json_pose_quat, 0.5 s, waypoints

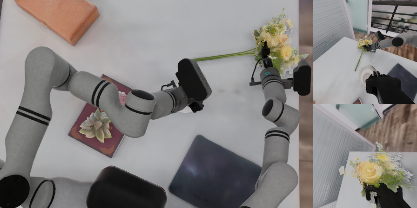R 632 -213 70, 69 20 -69, -56 -46 -69, 63. L 383 -67 269, 44 -32 -84, -64 -77 -5, 8. Camera 133 -51 1344, 16 7 -98, 39 -92 0
{"right": {"position": [0.632, -0.213, 0.070], "rotation": [0.275, -0.807, 0.442, -0.279], "gripper": 0.063}, "left": {"position": [0.383, -0.067, 0.269], "rotation": [0.074, 0.899, -0.333, 0.275], "gripper": 0.008}}

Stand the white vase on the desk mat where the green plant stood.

{"right": {"position": [0.640, -0.206, 0.059], "rotation": [0.278, -0.805, 0.447, -0.274], "gripper": 0.064}, "left": {"position": [0.362, -0.140, 0.266], "rotation": [0.070, 0.896, -0.339, 0.276], "gripper": 0.000}}
